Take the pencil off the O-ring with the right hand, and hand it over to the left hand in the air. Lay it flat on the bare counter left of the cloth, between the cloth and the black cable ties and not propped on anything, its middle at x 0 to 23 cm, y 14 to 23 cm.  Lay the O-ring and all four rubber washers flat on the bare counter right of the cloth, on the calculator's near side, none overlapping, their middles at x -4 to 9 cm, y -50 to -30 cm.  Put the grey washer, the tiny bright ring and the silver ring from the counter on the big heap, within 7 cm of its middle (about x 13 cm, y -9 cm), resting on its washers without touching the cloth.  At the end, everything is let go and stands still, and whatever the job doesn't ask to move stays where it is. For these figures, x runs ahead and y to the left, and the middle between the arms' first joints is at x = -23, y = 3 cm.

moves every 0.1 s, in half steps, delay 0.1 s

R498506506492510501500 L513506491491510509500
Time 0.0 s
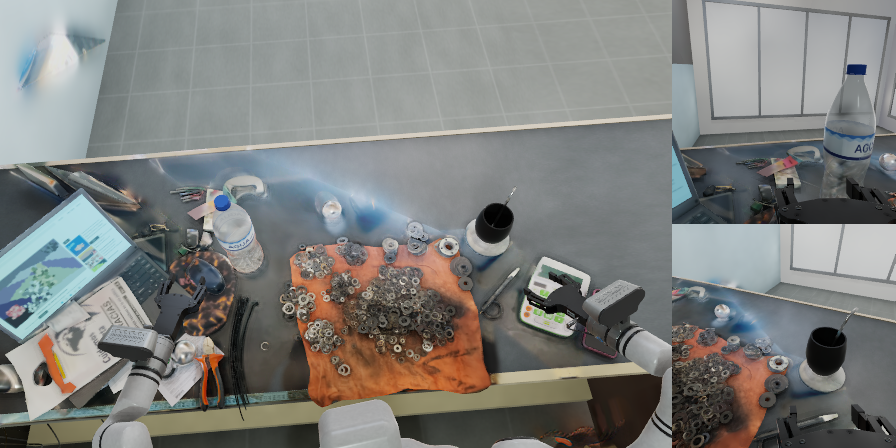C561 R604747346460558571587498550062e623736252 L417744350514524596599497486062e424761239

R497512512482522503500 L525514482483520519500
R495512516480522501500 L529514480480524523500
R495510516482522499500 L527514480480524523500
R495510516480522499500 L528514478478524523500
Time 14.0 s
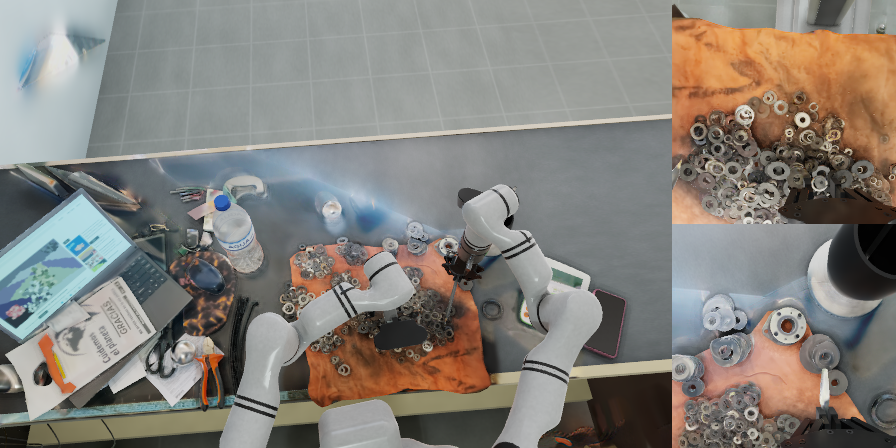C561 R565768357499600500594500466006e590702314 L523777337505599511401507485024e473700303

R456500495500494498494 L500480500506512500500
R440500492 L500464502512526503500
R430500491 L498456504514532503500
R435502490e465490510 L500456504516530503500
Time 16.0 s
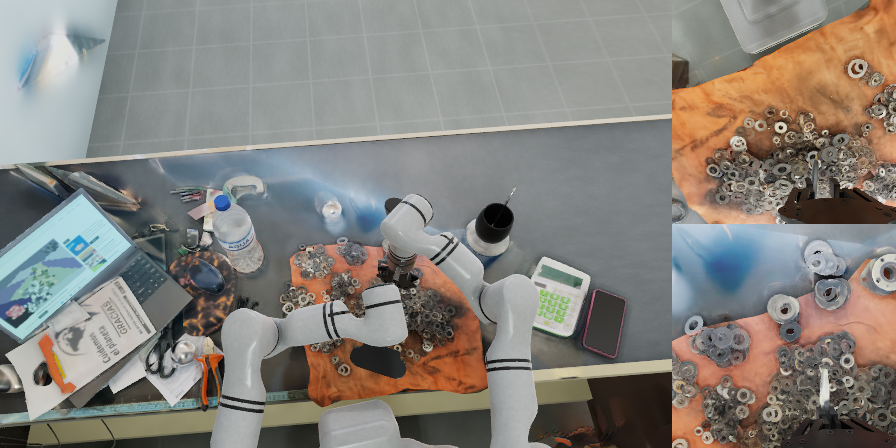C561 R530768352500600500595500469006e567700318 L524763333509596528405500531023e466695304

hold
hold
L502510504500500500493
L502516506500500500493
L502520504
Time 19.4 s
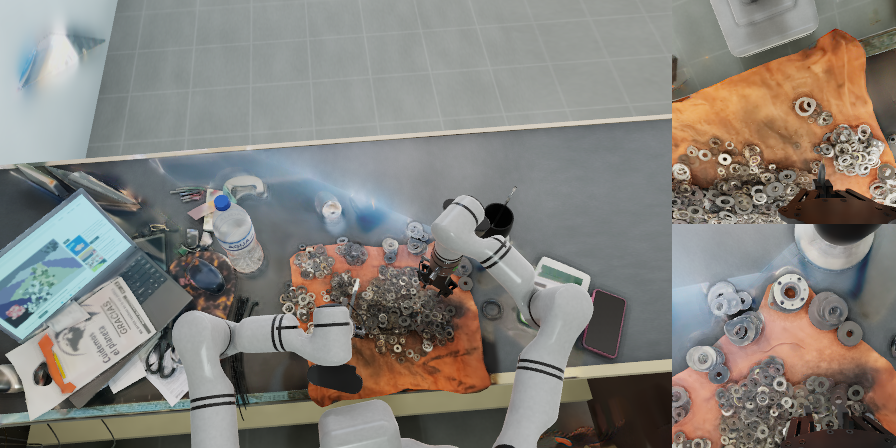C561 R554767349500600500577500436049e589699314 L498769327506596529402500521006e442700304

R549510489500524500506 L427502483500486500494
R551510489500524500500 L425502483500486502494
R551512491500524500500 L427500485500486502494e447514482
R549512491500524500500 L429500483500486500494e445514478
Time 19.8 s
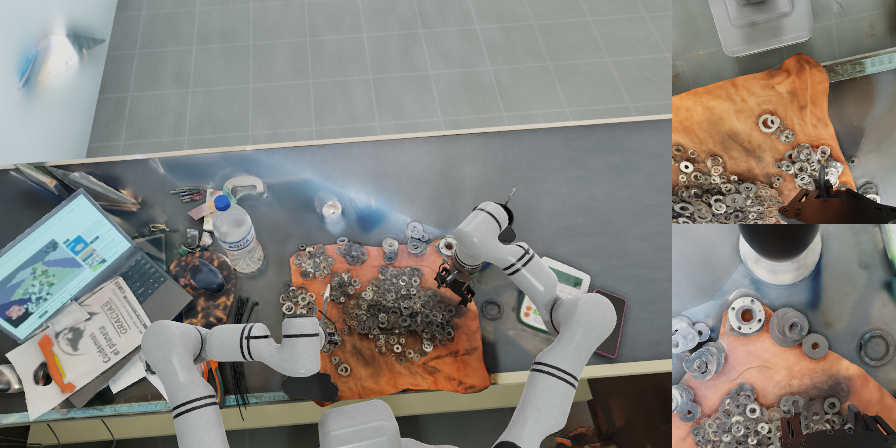C561 R564769347500600500565500424055e598700310 L484769324504596529401500512006e431701301

R549512489500524500500 L427504481500484500494
R549512489500524500500 L427504481500486502494
R551514491500524500500 L427508483500486502494
R551514491502526500500 L425512481500484500494
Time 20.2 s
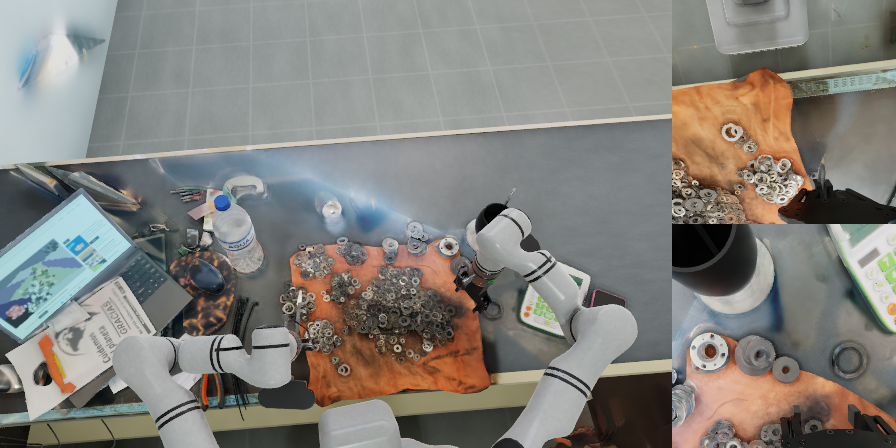C561 R574771345500600499551499414055e605701306 L471770320501596529400500503006e420703295

R549512491502524500500 L429514481500484500494
R528508494500512500500 L459508489500490500494
R522508497500512500500 L480520497500492500494
R524508498500514500500 L488532497500492500494
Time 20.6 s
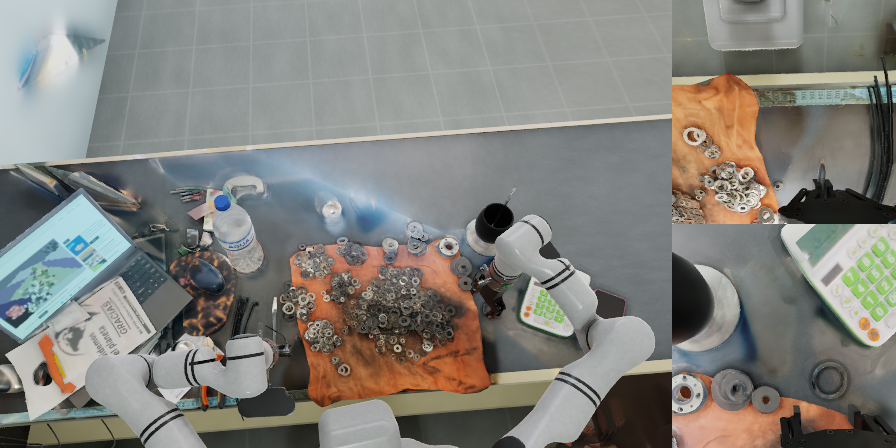C561 R581773343500600500539500408055e610701302 L461772318498595530400500494006e413705290

R526508496500514500500 L488536493498494500494
R520506497500510500500 L494530496500496500494
R518506499500508500500 L494524496500496500494
R514504501502508500500 L496520496500496500494
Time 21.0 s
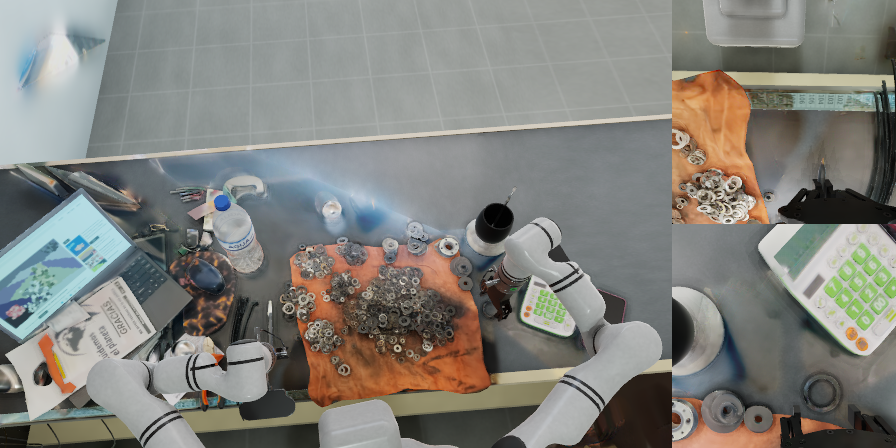C561 R585775342500600499533499405055e612702300 L459778317497595530400500491006e411709289

R512502501502506500500 L496516498
R510502499500504500500 L498514498498498500494
R506502500 L498510498
L498508498
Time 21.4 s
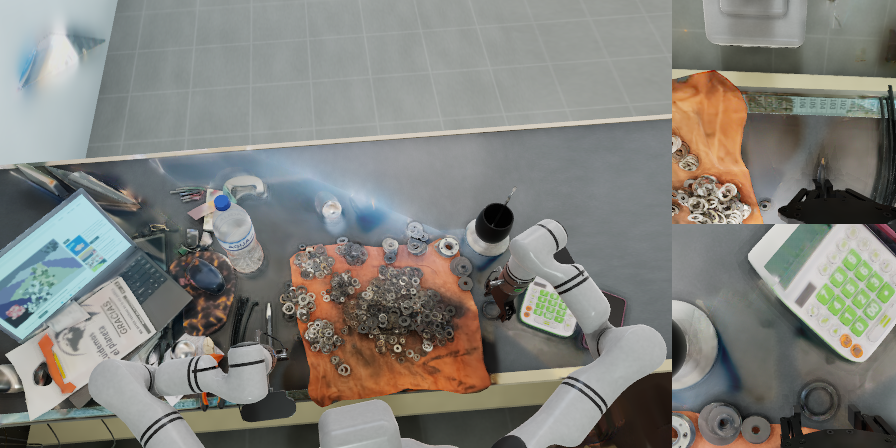C561 R587775342500600500529500404055e613702299 L459781317496596529401500489006e411711288

L500510500
L500506500500500500514
L500500498500500500509
L500498496500500500506
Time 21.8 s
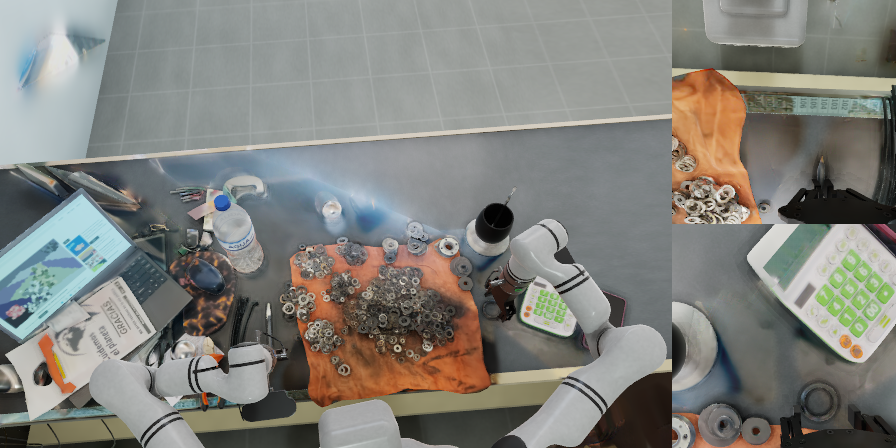C561 R587775342500600500529500404055e613702299 L459782317496596529401500489015e411711288

hold
hold
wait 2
L508466501
L516432501
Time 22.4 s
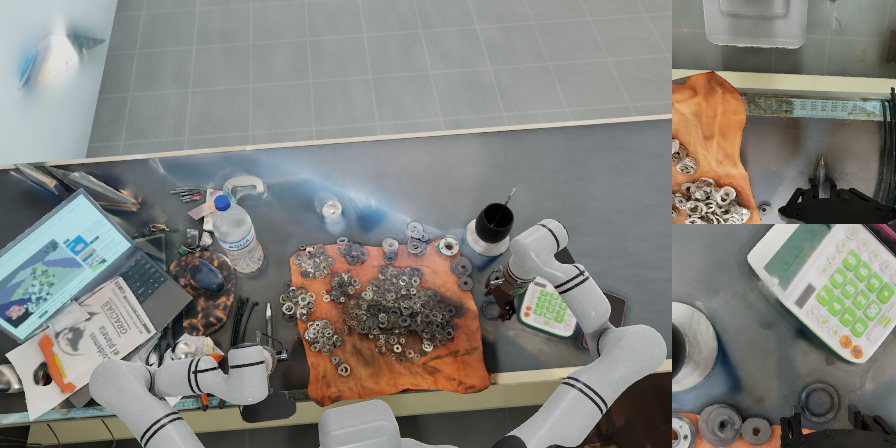C561 R587775342500600500529500404055e613702299 L459779316497596528401500488015e413709290

L540444507498486498500
L560470506496474496500
L558486500496482496500
L558494500496482498500
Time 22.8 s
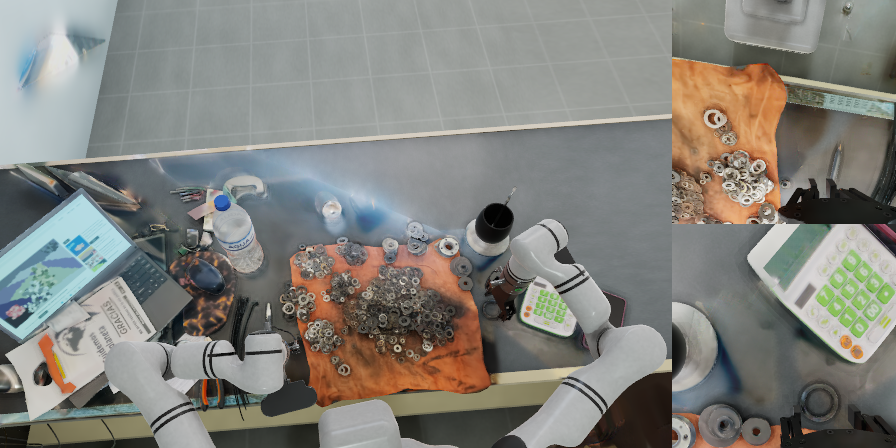C561 R587775342500600500529500404055e613702299 L469771317496596527403503475015e423703297

L566502498494474498500e572478533
L562502500494482496500e559478524
L562500500496482496507
L566502500494472496507
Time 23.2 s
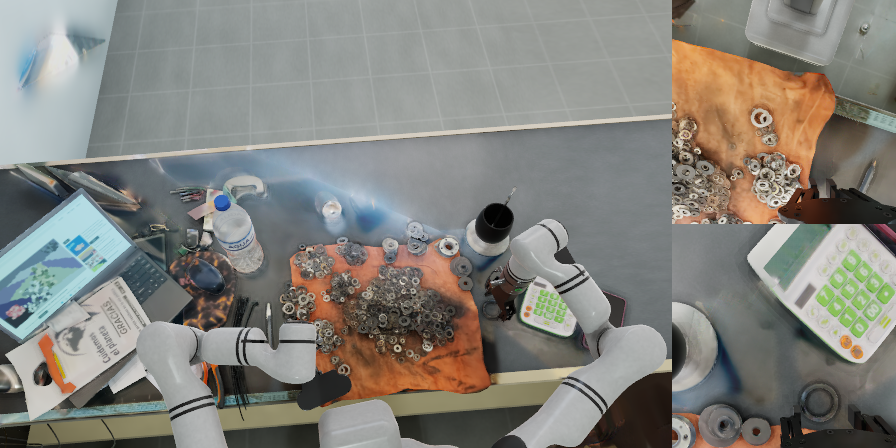C561 R587775342500600500529500404055e613702299 L480771317493597522410504457017e435700302

L560502498494480496505
L558502498494480496500
L566504498494474496500
L558504498496478496500
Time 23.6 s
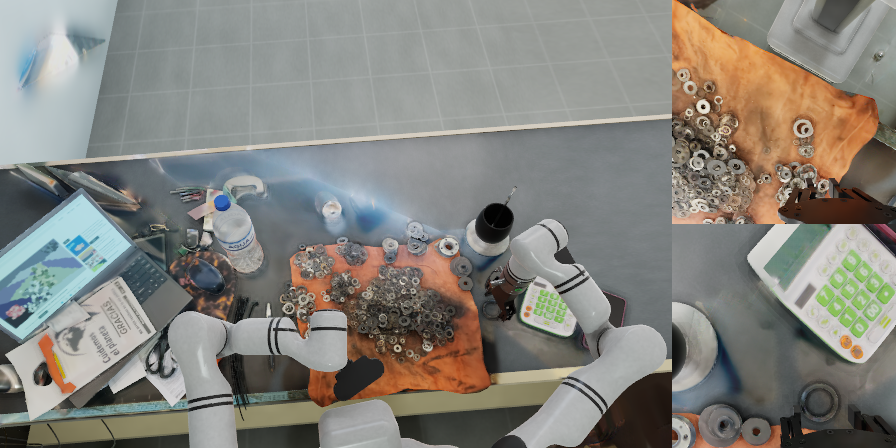C561 R587775342500600500529500404055e613702299 L493771317493598517420505440022e447699305

L560504498494478496500
L566502498494474496500
L558502498496480498500
L558504498494480498500
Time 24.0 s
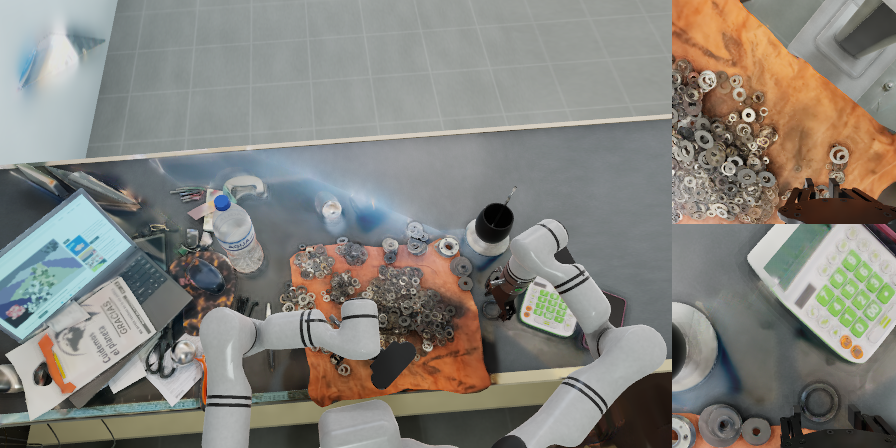C561 R587775342500600500529500404055e613702299 L505771317494599513431505428022e459698305

L566504498494472496500
L556504498496478496500
L558504498496478496500
L568502500494472496500
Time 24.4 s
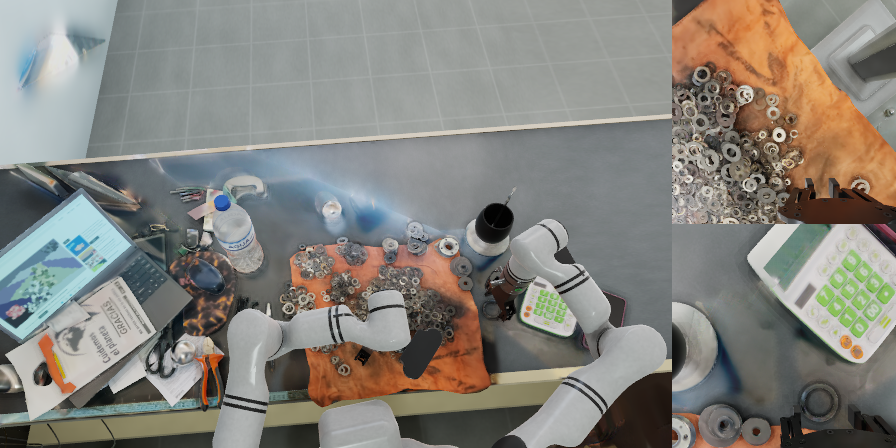C561 R587775342500600500529500404055e613702299 L516772317495599509446504416022e470698303

L560502498494478496500
L556506496494478496500
L558508498494476496500
L556508498496478498500
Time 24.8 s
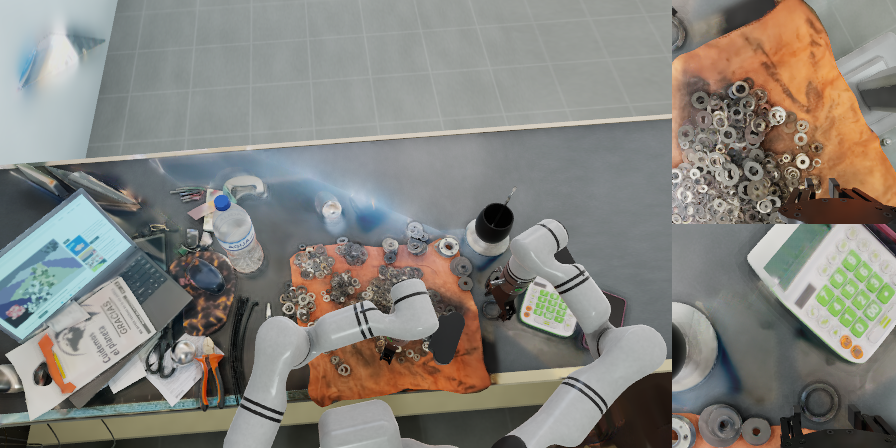C561 R587775342500600500529500404055e613702299 L529772318497600504462503408022e481697300

L532506496498488500500
L520514495498490498500
L518522499498488498500
L516524499498488498500
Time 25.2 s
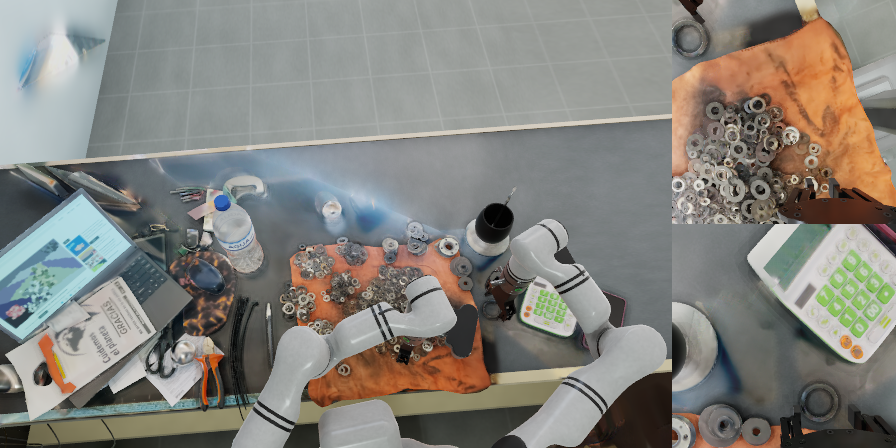C561 R587775342500600500529500404055e613702299 L534774317498600502471502404022e487698296

L512520499498490498500
L510516501498492498500
L508516501498492500500
L508514499498494500500
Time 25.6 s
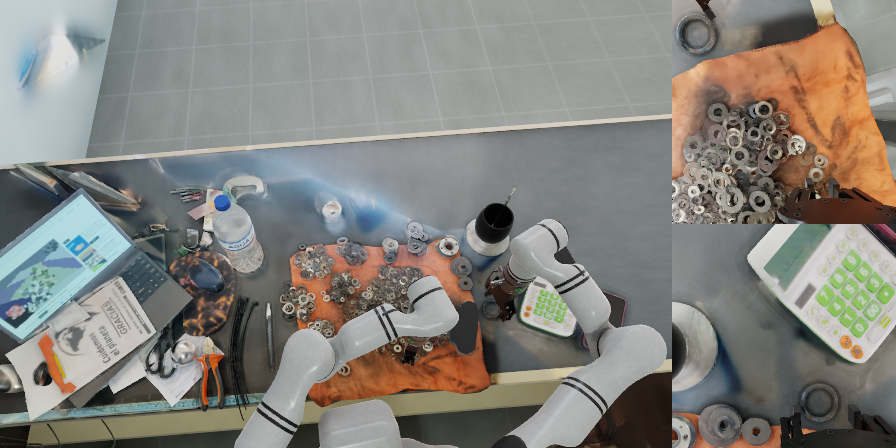C561 R587775342500600500529500404055e613702299 L536778317499600501478501402022e489699295

L510514499498494500500
L506510500
L502508498
L500506498
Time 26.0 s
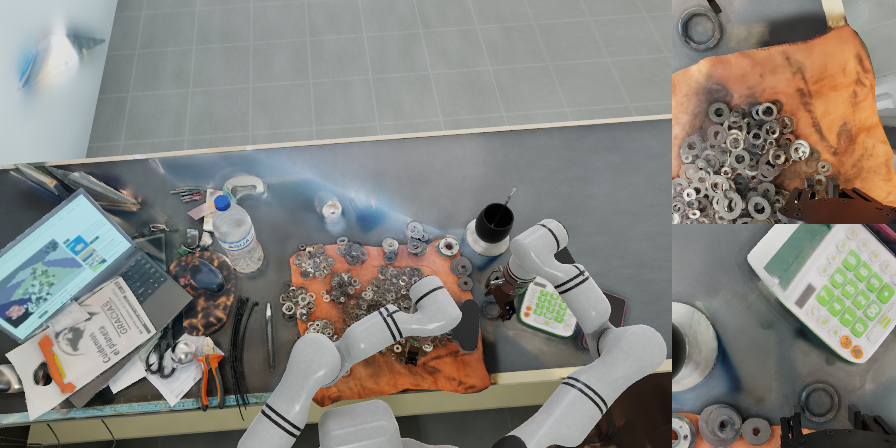C561 R587775342500600500529500404055e613702299 L538779317500600500481500402022e491700294

L500504500
hold
hold
hold
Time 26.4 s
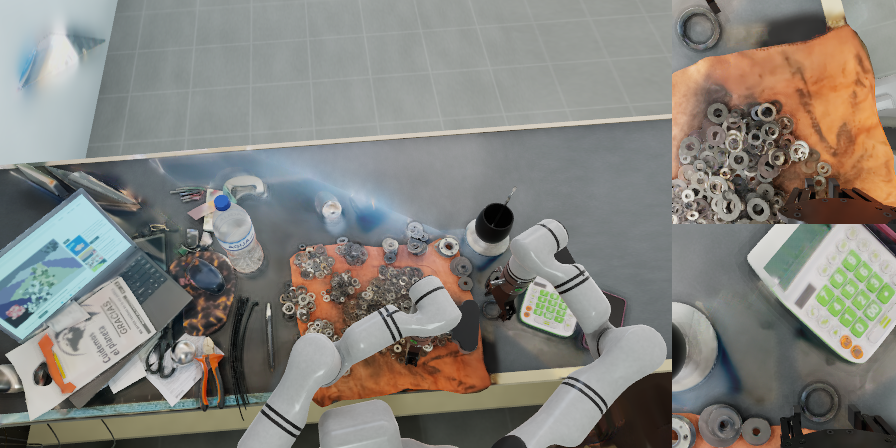C561 R587775342500600500529500404055e613702299 L538780317500600500481500402022e491700294

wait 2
R502512500 L500502500
R502522500
R502522498 L498502500
R500518498 L498502500
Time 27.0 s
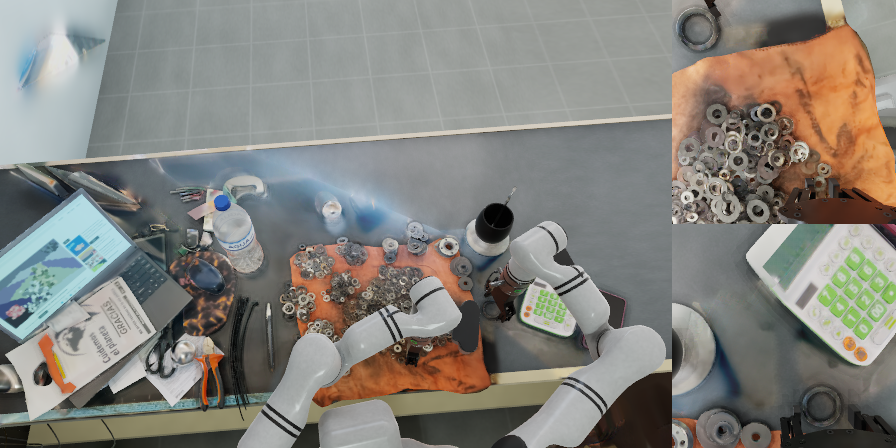C561 R588778343500600500529500404055e613703299 L538780317499600500480500402022e491701294

R502514500
R500512498 L500506500
R500512498 L500510500
R500512498 L500510500
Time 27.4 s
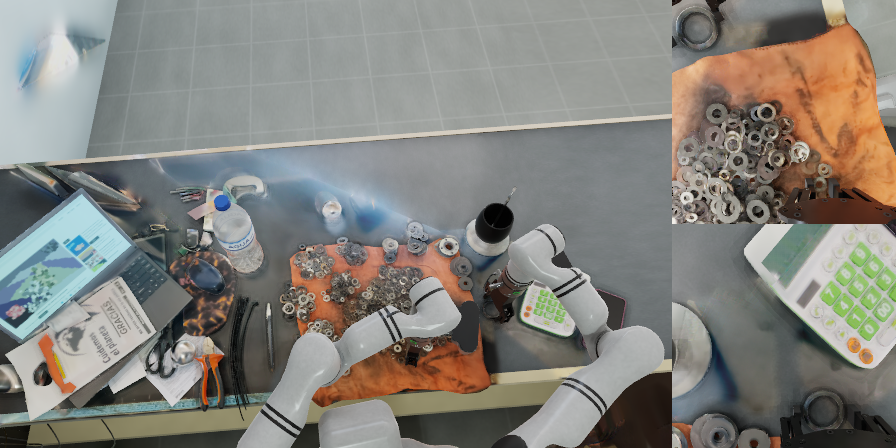C561 R588781343500600500529500404055e614705299 L538781317500600500481500402022e491701294

R500510500 L500508498
R500508500 L500506498
R500506498 L500504498
L498504498
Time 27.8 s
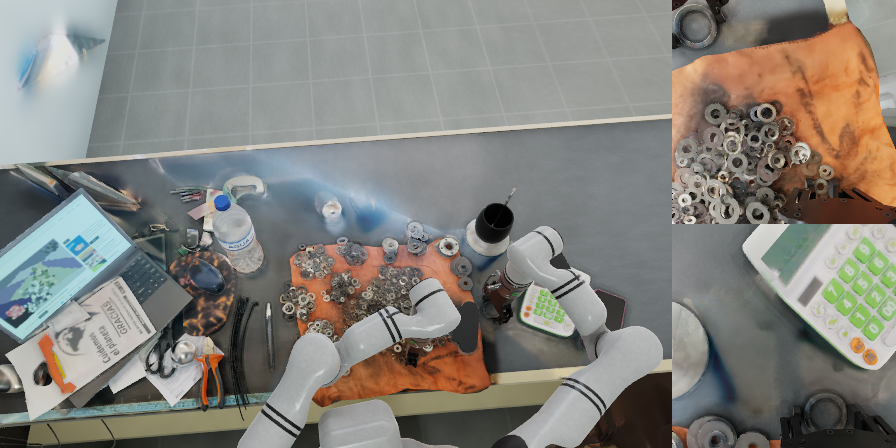C561 R588782343500600500529500404055e614705299 L538782317500600500481500402022e491701294

L500504498e494496504
L500504498
hold
L498504498
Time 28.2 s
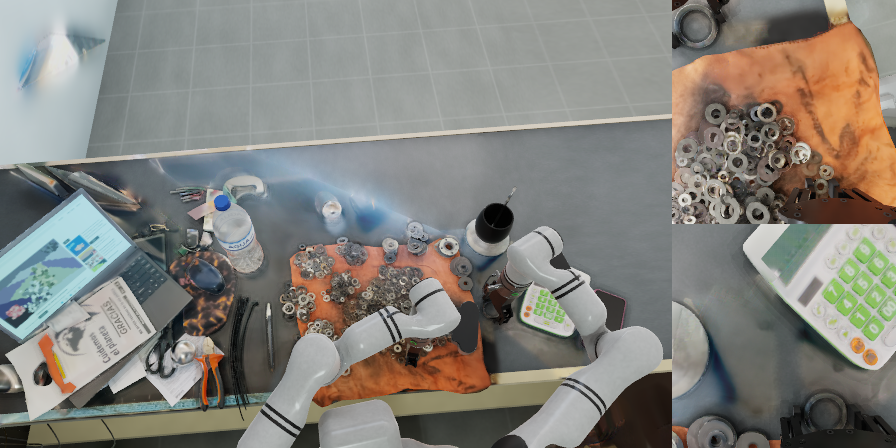C561 R588782343500600500529500404055e614705299 L538782317500600500481500402021e491701295

L498504498
L498504498
L498504498
L500504498
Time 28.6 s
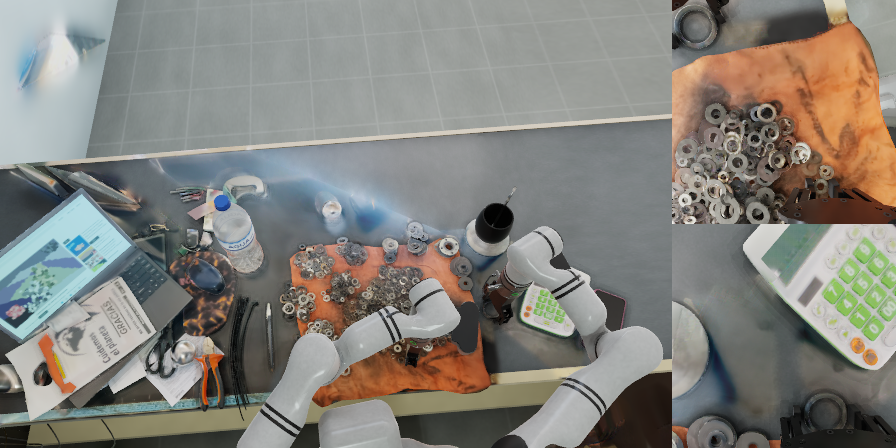C561 R588782343500600500529500404055e614705299 L538782317500600500481500402021e491701295

L500504498
L498504498
L498504498
L498504498
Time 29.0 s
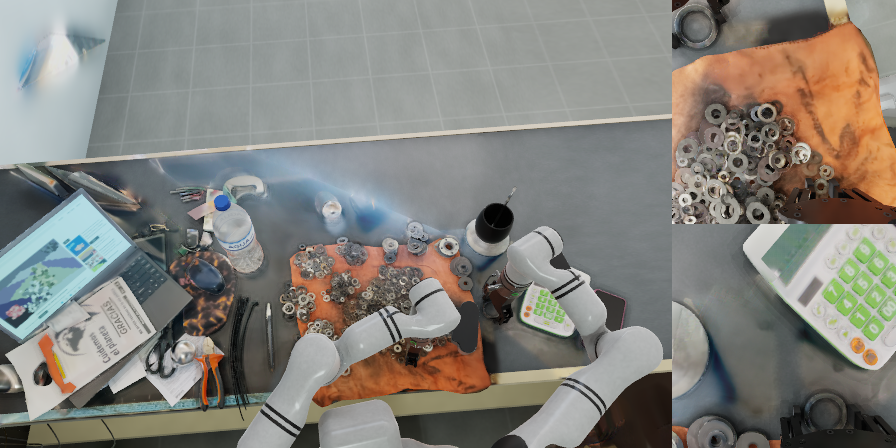C561 R588782343500600500529500404055e614705298 L538782317500600500481500402021e491701295

L498504498
R502500498500502500480 L498504498500500500488
R502498498500502500480 L498504498500500500488
R500500498500500500487 L498504496498502500492
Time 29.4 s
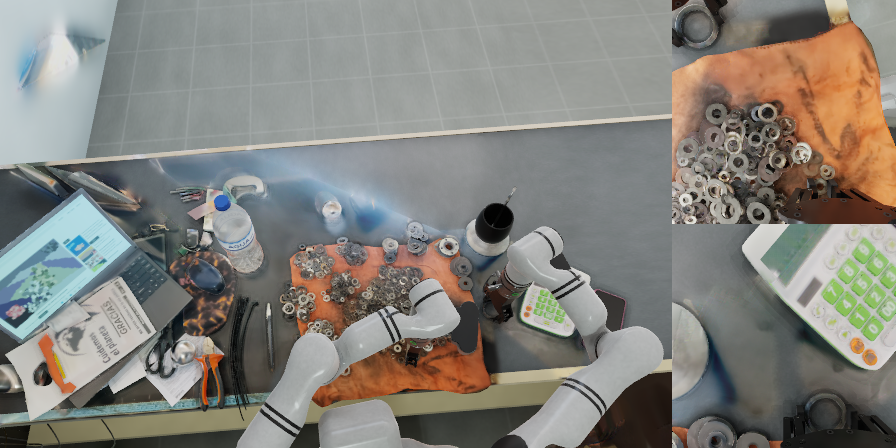C561 R588782343500600500529500404042e614705298 L538782317500600501481501402016e490701295

R500500498500500500493 L498502496498500500494
R500494500500500500493 L500496498500500500494
R500486500500500500493 L500488498500500500494
R500460500 L500462498500500500504
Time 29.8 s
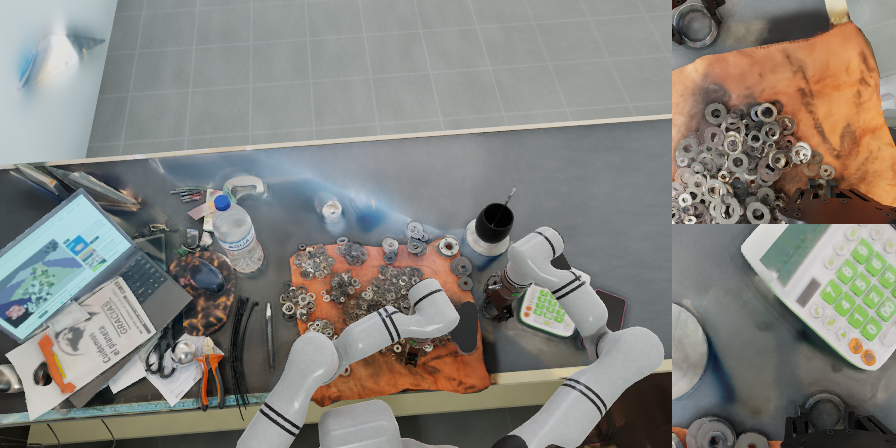C561 R588781343500600500529500404042e614704298 L537781317500600500481500402016e490700295

R500438500 L502438500
R500456502 L502454502
R500484502 L502482502
L502496500
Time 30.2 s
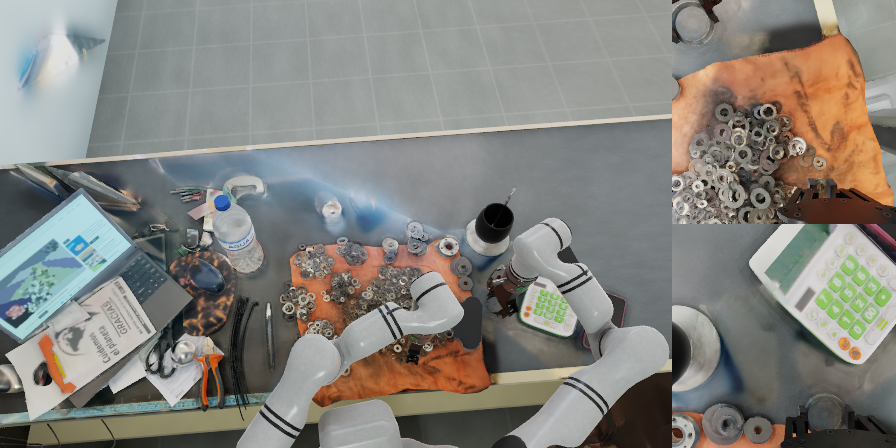C561 R588773343500600500529500404042e614701298 L537774317500600500481500402016e490696294

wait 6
R503502486500496500490 L482496525502488498500
R508504472500492500490 L467494550504476496500
R508504474498494500490 L467496550504478496500
R508506476500494500490 L469496548504478496500
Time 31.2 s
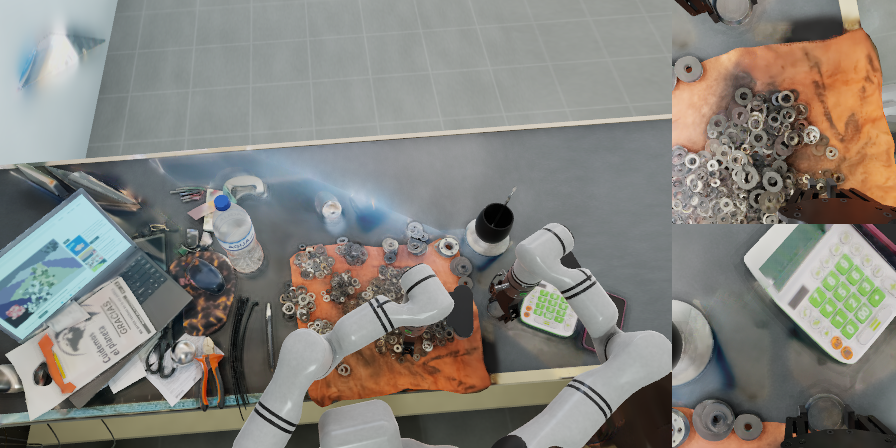C561 R589774339500600500532500405042e616701296 L533773323502600502492502400016e486696297

R508506472500490500490 L464496556504474496500
R510506475500492500490 L469498548504478496500
R507510480500494500490 L469498544504480496500
R505514480500494500490 L469500544504480496500
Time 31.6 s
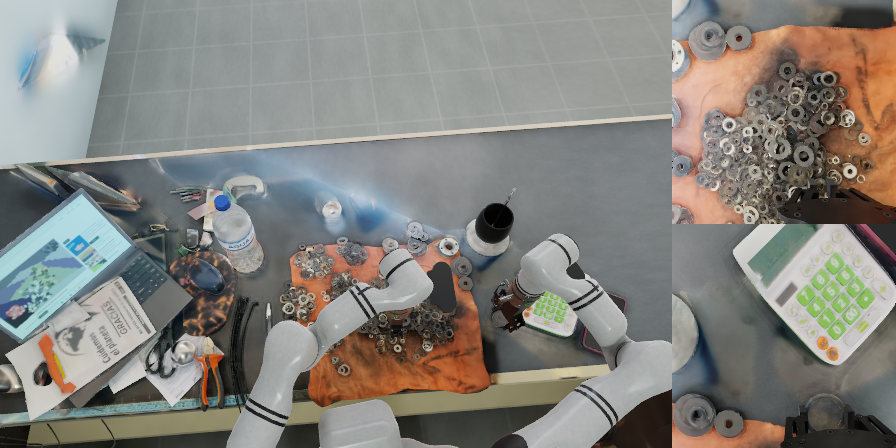C561 R590775334500600500538500408042e619701292 L528772332504600505507505400016e481696299

R505514480500494500490 L469500546504478496500
R503508488 L480500527502486498500
R502510496500496500490 L485508521502488498500
R500514498 L487516519504488498500
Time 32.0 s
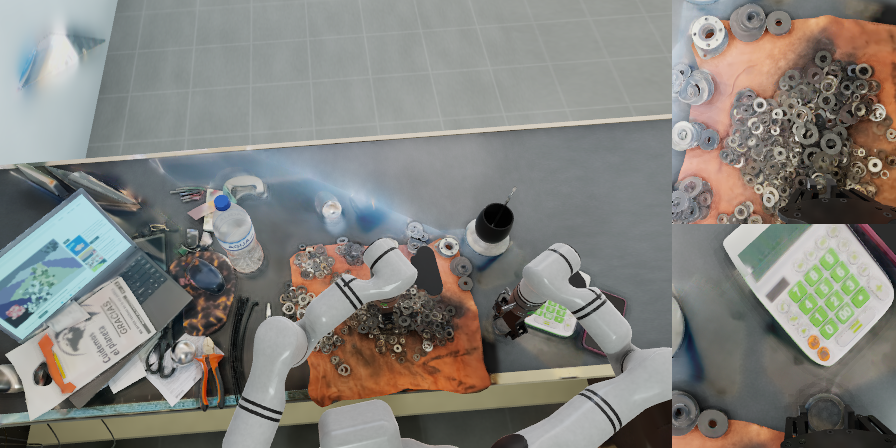C561 R591777331500600500542500409042e620701290 L524772338505600508518507402016e477696301

R500514498500496500490 L487520517504488500500
R500512498 L491516513502490498500
R500510498 L491514511500492498500
R500510498500498500490 L491512511500494500500
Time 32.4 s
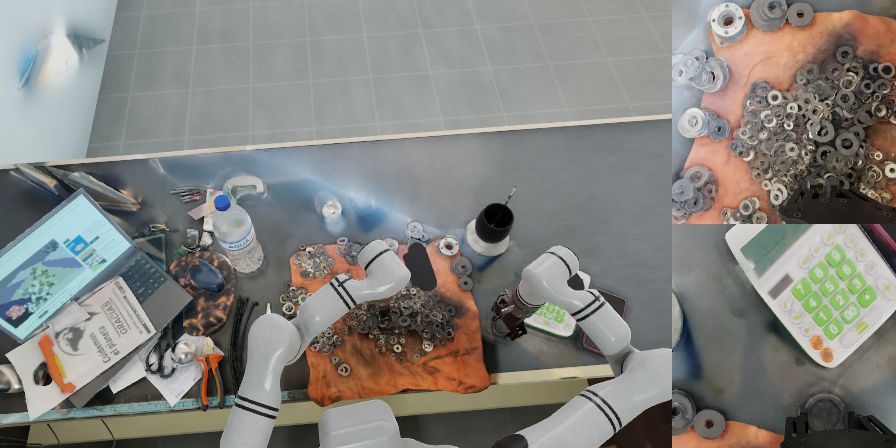C561 R591779331500600500543500410042e621702290 L522775341506599510525508404016e475698302

R500510498500496500490 L491510511502492500500
R500510498 L493510508502494500500
R500510498 L496510504
R500510500 L496510504
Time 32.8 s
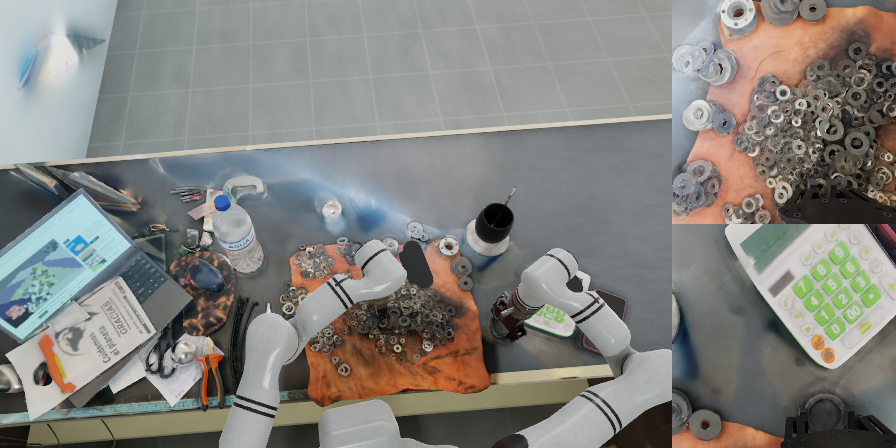C561 R591781331500600500545500411042e621703289 L521776342506599511528509405016e474699303

R498506500500500500514 L498508502500500500514
R500502500500500500511 L498504502500498500506
R500502500500500500508
hold
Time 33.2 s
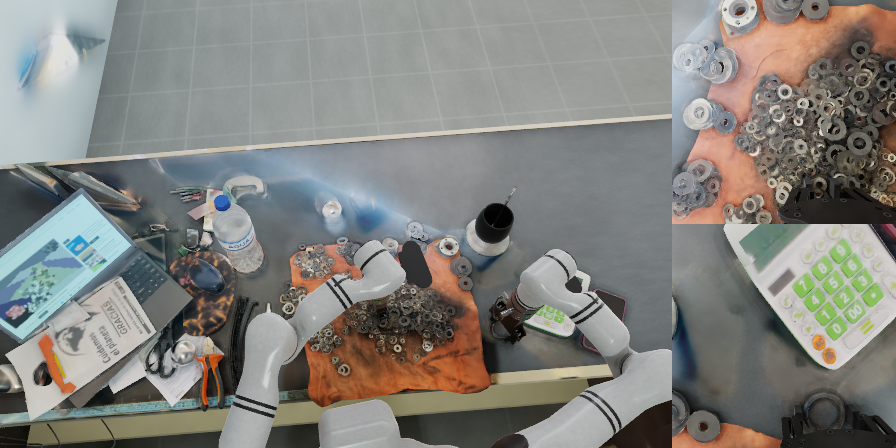C561 R591781331500600500545500411052e621703289 L521777343506599511529509405023e473699303

hold
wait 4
R498474502500490500500 L500482494498486500500
R498448506500480500500 L503464486496470500500
R488446529502478500500 L510464471496466500500
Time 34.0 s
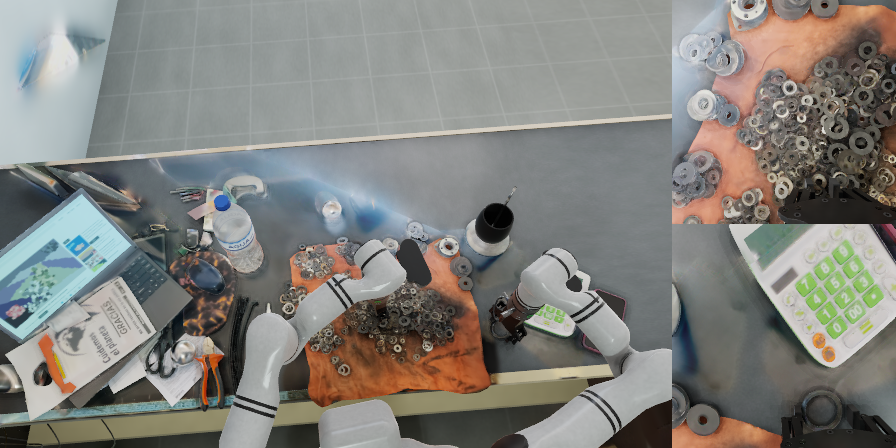C561 R591777331500600499552499414052e619702291 L520774341504599510540507409022e474698302

R481458545502478500500 L513476459496466500500
R472478554502476502474 L513488451494468500477
R470492558500476500474 L513494451494468500477
R468500558500478500484 L513498451496468500489
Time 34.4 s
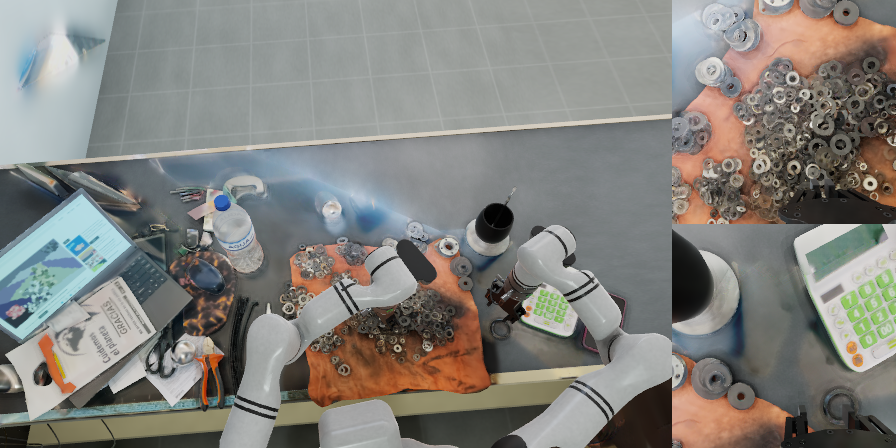C561 R587772341501600500565499424030e613700298 L523772332502600507564504423000e475696302

R466502560500478502500 L513500449496468500500
R468502560500476502500 L511500449494470500500
R466502560500476500500 L511502449494468502500
R476500534500488500500 L508500468496484502500
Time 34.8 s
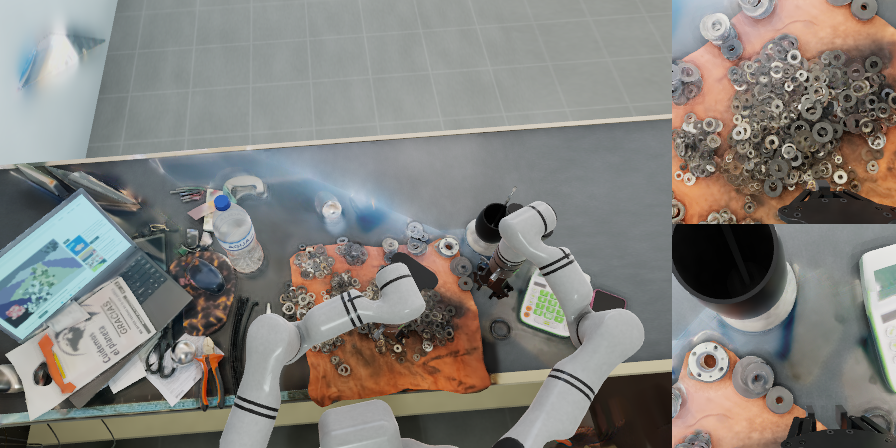C561 R582773353501600499578499437027e604701307 L525772322500600504582502443000e475696302

R478500529502490502500 L508502472498488500500
R484502535500486500500 L508504470498478500500
R480502537500486500500 L508504468496482500500
R483500521500494502500 L505502480498492500500
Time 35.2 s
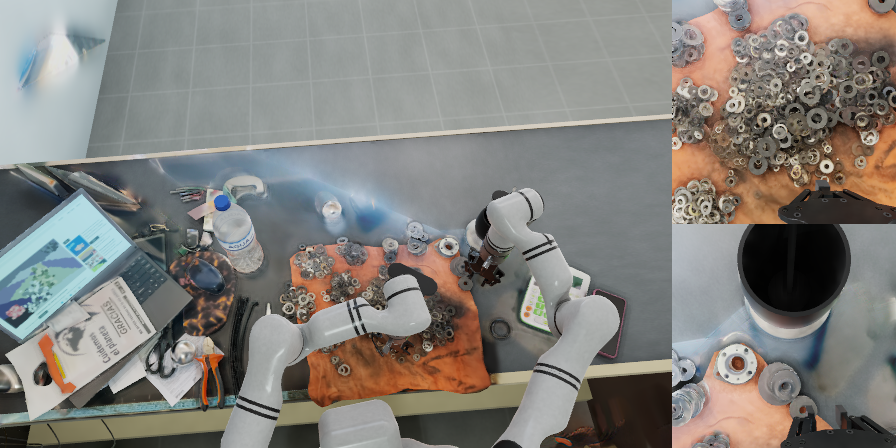C561 R578773360500600500583500445027e596701311 L526773317500600502589501454000e476697302

R489500517500494500500 L503506486498494500500
R491500519500492500500 L503510490498490500500
R487500519502494502500 L503512490498490500500
R489500515500496500500 L503510492498492500500
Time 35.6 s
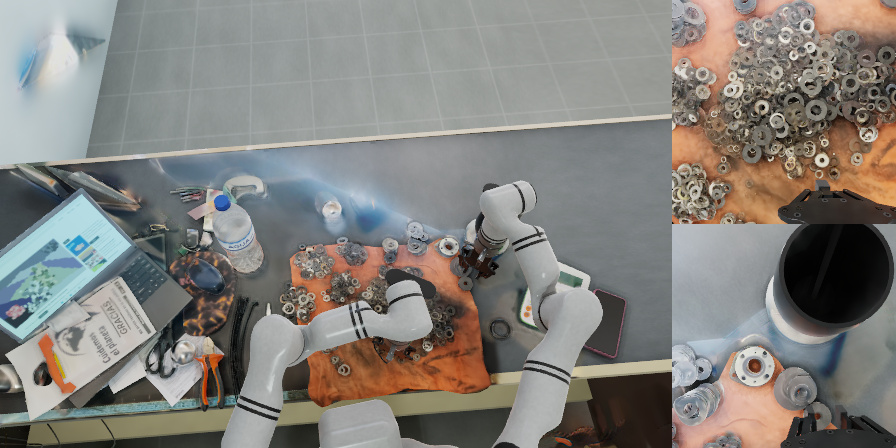C561 R576773363500600500586500448027e591700314 L527775315500600501592501460000e476698302

R493500512500494500500 L500508494498492500500
R489498513 L500508494498492500500
R491500513500496500500 L500508494500494500500
R491500513500494500500 L502508494500494500500
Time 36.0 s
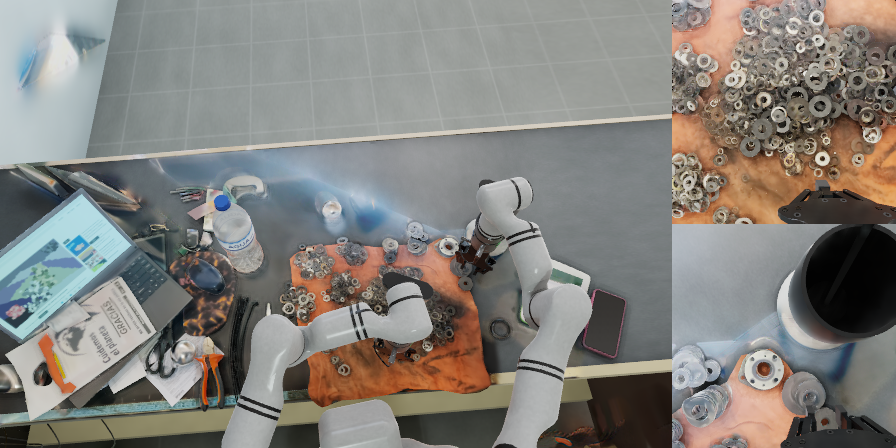C561 R575774366500600500587500451027e587700315 L527776314500600500594500466000e476699302

R493498508 L502506496e502514500
Le502512500
hold
hold
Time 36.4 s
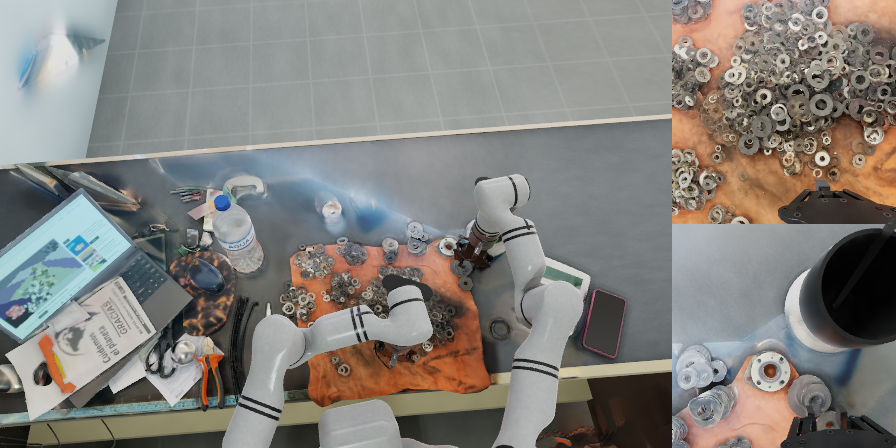C561 R575774367500600500588500453027e584699316 L527777313500600500594500467000e478701301

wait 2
L500504502499500508500
L502510506497500518500
L502516502497500522500
L500518496499500522500
